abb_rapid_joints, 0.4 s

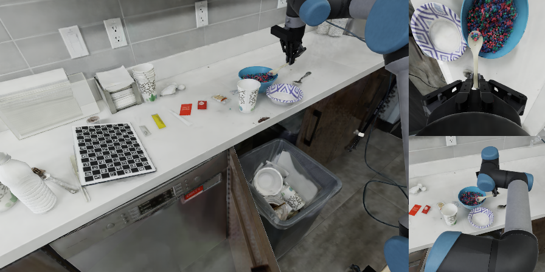R joints -207 -50 59 -109 -98 -113, 759 -280 124, 9 -20 -98, 99 -8 11, 11. Camera 158 505 507, 66 -37 -65, -53 -85 -6
MoveAbsJ [-207.3,-49.9,58.9,-109.3,-98.1,-112.5], vmax, fine, tool0;
g_MoveTo 10.5;

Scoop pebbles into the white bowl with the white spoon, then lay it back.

MoveAbsJ [-209.4,-63.3,83.8,-128.7,-100.1,-119.6], vmax, fine, tool0;
g_MoveTo 0.0;
